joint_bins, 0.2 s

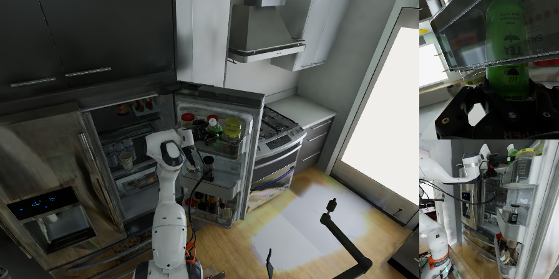R joints -10 -33 -12 -102 -81 114 82, 306 -398 735, 9 -99 -9, 95 6 30, 61. Camera -456 38 1295, 72 -38 -58, -46 -89 0

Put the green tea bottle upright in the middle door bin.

133 140 126 152 140 120 106 59
